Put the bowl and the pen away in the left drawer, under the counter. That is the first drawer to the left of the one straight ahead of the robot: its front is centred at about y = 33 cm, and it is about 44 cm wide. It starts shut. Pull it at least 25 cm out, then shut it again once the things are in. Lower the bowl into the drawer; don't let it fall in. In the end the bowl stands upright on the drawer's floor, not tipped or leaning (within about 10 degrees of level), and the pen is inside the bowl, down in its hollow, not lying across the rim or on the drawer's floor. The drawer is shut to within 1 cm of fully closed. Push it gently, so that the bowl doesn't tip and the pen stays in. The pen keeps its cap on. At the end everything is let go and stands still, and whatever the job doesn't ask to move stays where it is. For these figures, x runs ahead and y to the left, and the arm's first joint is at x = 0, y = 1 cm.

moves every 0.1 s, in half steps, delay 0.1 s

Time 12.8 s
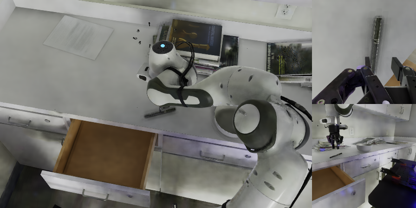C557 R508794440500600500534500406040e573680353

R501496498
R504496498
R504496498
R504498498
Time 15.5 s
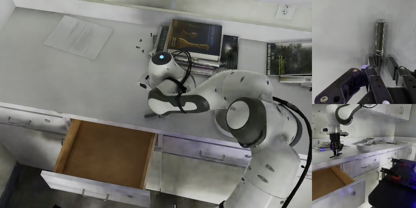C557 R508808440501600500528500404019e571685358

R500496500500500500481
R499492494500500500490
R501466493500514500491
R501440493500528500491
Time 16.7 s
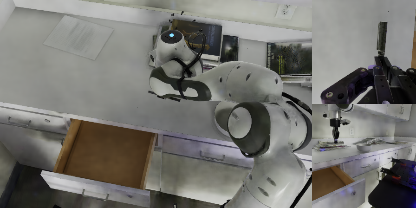C557 R515782445497600502460501408009e570670346

R628464433492578494491
R635476434494578495491
R642488434495580496491
R648496437497580495491
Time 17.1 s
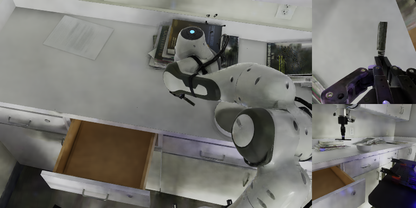C557 R533778441498600500428499431009e571663338

R648498437497580495491
R645498437497580495491
R642496437498580496491
R640496438498580496491
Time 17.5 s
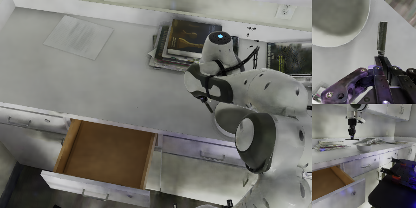C557 R555779437499600500406499465009e572659331

R637496438498580496491
R633496440497578498491
R609496444497566498491
R586496451498554499491
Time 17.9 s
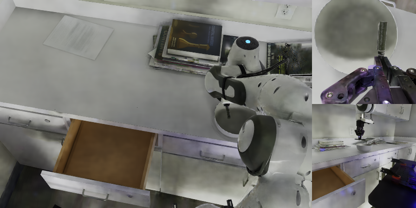C557 R576780433500600500400500503009e573658328

R547494458497534500491
R517492463497520500491
R499492466497510500491
R495490468497506500491
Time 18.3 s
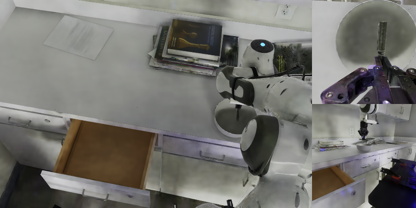C557 R583780432500600501401500516009e573657327

R495490468
R495492468
R498492470
R500494477
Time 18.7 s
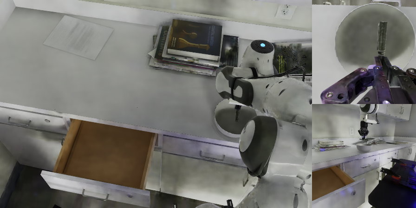C557 R582780429499600500402499518009e572656325

R503496487
R502498494
hold
R499502504
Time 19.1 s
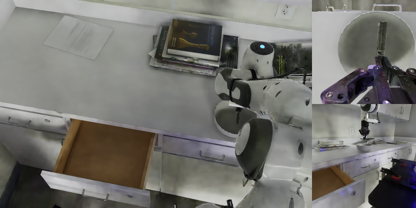C557 R582779427500600499402501519009e570655324

R498502506
R498502506
R498502506
R498502506
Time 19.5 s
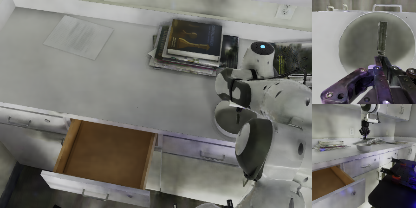C557 R582779427500600499402501518009e570655324

R498502506
R498502506
R498502506
R501528506
R501552506
R503584505
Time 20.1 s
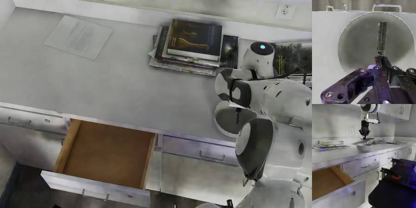C557 R582780427499600499402499518009e572656325

R509608505
R509608502
R503600502
R502580504499502494491
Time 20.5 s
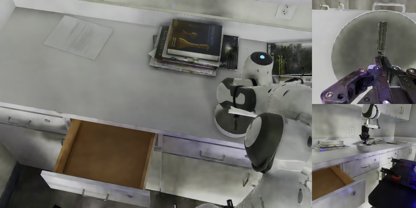C557 R582794427497600499401497517009e577661330

R503564505501502493491
R505538507501502493491
R507520508501502493491
R509506507502504491527
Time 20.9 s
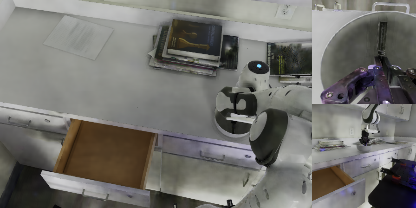C557 R581802427496600499401496517009e580664333

R509500507502502491527
R511500506500502490526
R510500503499502492518
R509480502499502489509
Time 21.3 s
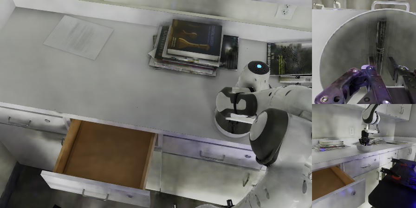C557 R582801427496600500402496517036e580664333

R509458502498502486500
R500428500496502479500
R490400497494502472500
R460400499491504470500
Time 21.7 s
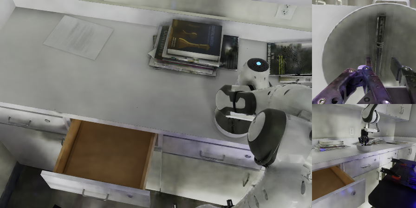C557 R581796429500600500401499517037e577662333

R433410500492504468500
R412440504492504468500
R404468505492504468500
R422488504494504472500
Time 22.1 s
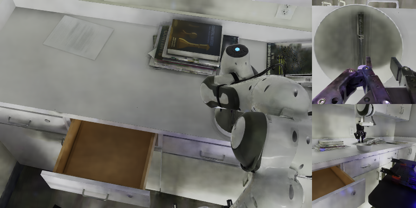C557 R568786431511599498402511516037e568658331

R445496505495504478500
R482498503498504483500
R507500503498504486500
R522502502499504489500
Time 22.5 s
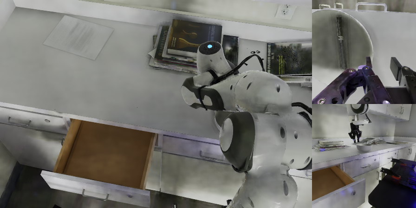C557 R558785432516599497403516516037e564658333

R522502502498504490500
R517502501498504490500
R514502501498504490500
R510502503499504492500
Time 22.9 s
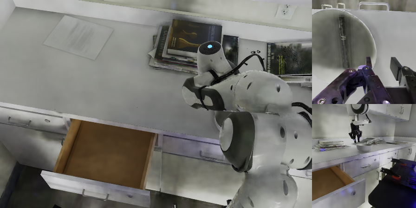C557 R560785432518598496403518517037e563658333

R504500501
R502500501
hold
hold
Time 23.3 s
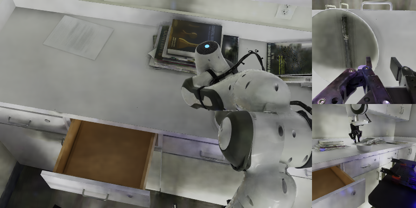C557 R561785432521598496404521518037e563658334

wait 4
R504518498
R507536498
R511556496
R510568498
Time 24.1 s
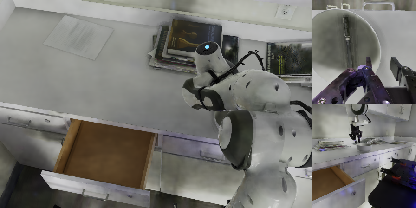C557 R562788431522597495404522518037e564660335

R506570502
R505566504
R499544504
R497522507
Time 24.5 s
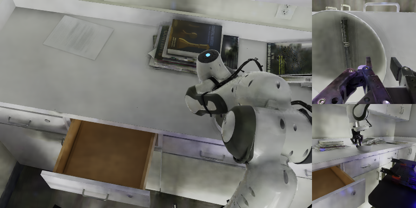C557 R564798430522597493404523518037e566663339

R493504509505498504463
R494496511506498502463
R493494509506498502466
R494494508505498504476
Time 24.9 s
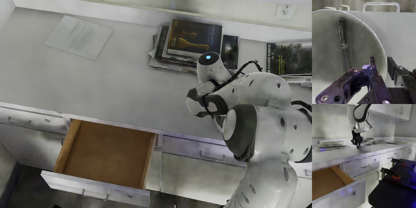C557 R564799430521597494404522518016e567664340

R494494508505498504484
R495494506505500504493
R495468506
R495442503
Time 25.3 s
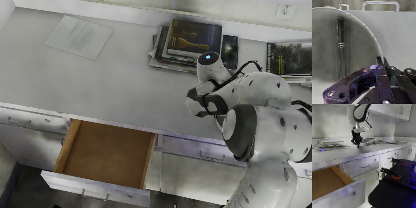C557 R564798431521598495404522518003e566663340

R494424501
R497412495
R497430488
R499452482
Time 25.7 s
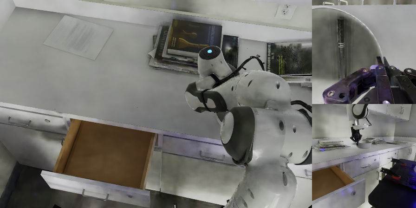C557 R563789434520598498404520519003e565661337

R499476479
R500488477494498501497
R499494476493498502497
R501492480
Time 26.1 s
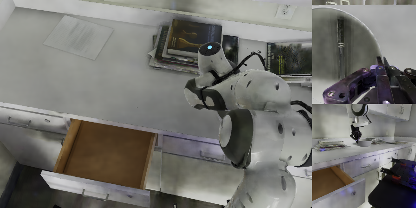C557 R563787433520598496404521518003e564659335

R500492484
R500492490
R499494494
hold
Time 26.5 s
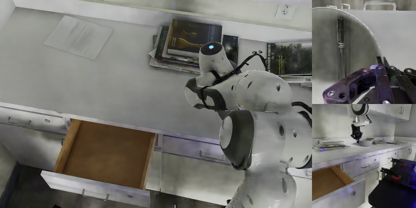C557 R563786431520598495404520518003e564659334

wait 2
R500502503
R500502503
R500502503
R500502503
R500502503
R500502503
R500502503
R474502497
R448502492
R400502481
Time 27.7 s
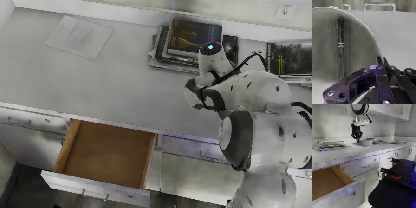C557 R562786431520598495404520517003e562658334

R359502472
R331500462
R323496456
R324492454501504496497
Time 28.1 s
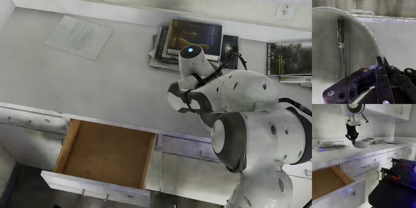C557 R539787427518598495403519516003e557658334

R330490453502504494497
R333492456504504495497
R332494457502504497497
R332494460502506497497
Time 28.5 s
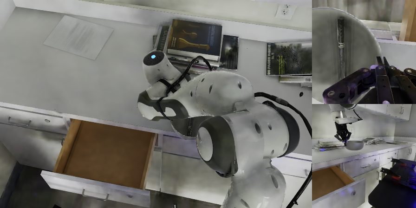C557 R512787420520598496403520515003e549658335

R328496465501506498497
R324500470
R319504473
R318510475497506500497
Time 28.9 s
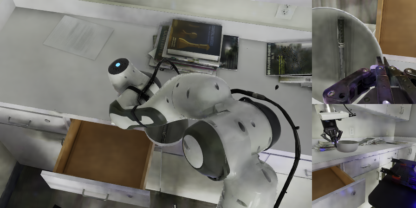C557 R486785412521598497403521515003e541659337

R315512478497506500497
R315518478497506500497
R316522481
R339554487
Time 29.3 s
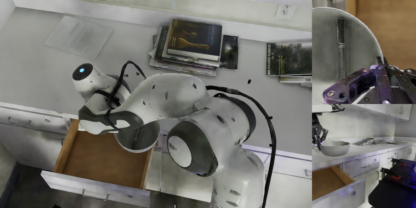C557 R459784405519598496403520515003e531665342

R363582495500506497497
R408622509501506496497
R445648517501506496497
R473664524502504497497
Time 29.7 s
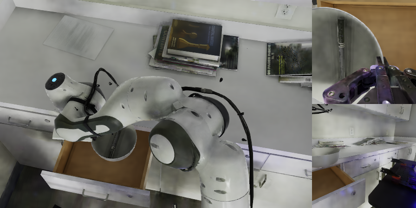C557 R443795401520598494403521516003e522675349

R482668529506504499497
R483666527507504501497
R483662522507504501497
R479642519507502501497
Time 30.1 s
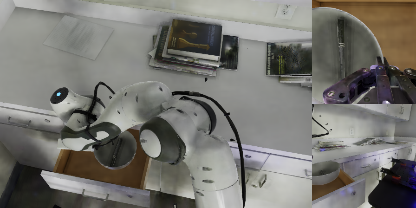C557 R444818402521598493404522516003e517687355

R481622518507502501497
R479600519507502501497
R482584519508502499497
R484564520508502499497
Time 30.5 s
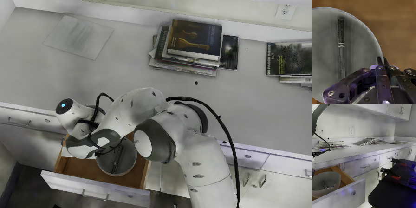C557 R443832402520598492404522516003e513696358

R485552519510500500497
R486538517510500500497
R488528516510500500497
R489524514508502499497
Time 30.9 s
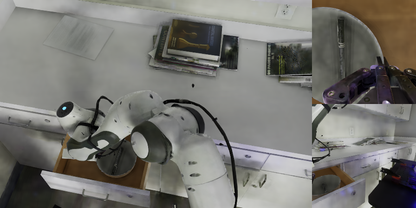C557 R442836403520598492404521516003e512700359

R490522512508502499497
R491522511508502499497
R491520508507500501497
R493516505
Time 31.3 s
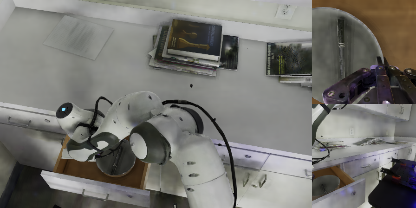C557 R441837404521598495404521517003e511701359

R498508503
R500502503
hold
hold
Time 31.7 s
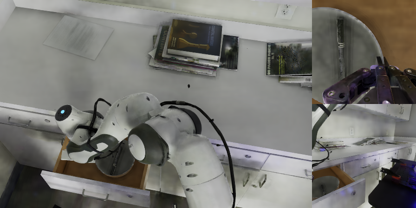C557 R441838405520598496404521518003e510702359

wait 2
R501500498500500500534
R501498498500500500534
R501496498498500499531
R501492496498500499523
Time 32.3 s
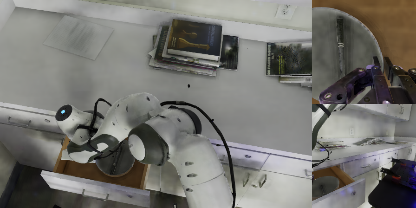C557 R441839405520598496404521518022e510702359

R494464498500500503514
R488436498502500504506
R490392487505500507500
R494352472505500509500
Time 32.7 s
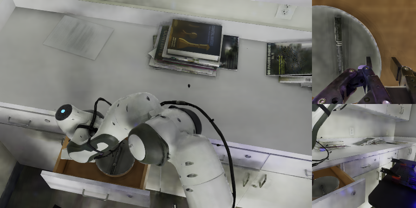C557 R439835406518598498403518518037e511698358

R502344427507500511463
R512352389507500511463
R513392339507500511466
R514430306505502509475
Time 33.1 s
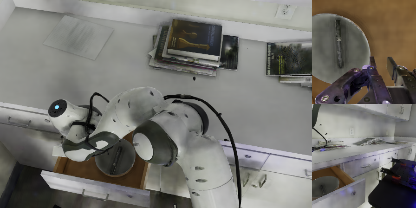C557 R433817399510599504402509517016e514685352

R512460289505502509484
R511474291508502509493
R512498322511500506500
R515518356513500506500
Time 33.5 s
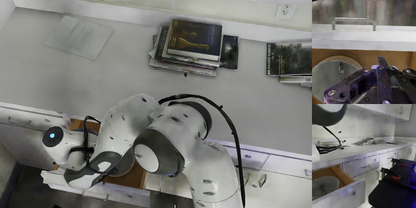C557 R429815369503600506402502518000e513675343

R522550415512500502500
R525578459510502500500
R526570503507502498500
R522558527
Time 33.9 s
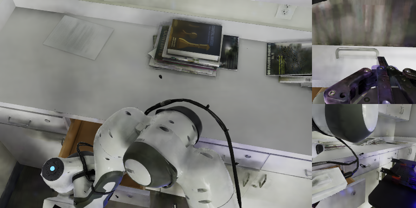C557 R431824358502599512402500517000e508674339

R515534542
R509514553503502500500
R507502562507500501500
R511496570508498499500
